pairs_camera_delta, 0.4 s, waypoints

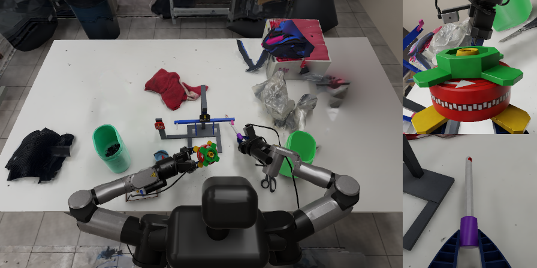R 202 24 1246, -34 -31 89, 90 -38 21, 22. L 11 93 1135, 86 -29 41, 27 96 13, 44. Camera 1157, -1 -51 -86

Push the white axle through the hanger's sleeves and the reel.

R: position x=+0 y=+0 z=+0 grip=-22 | L: position x=+19 y=-26 z=+5 rotation rx=+17.4 ry=-6.3 rz=-6.6 grip=-24
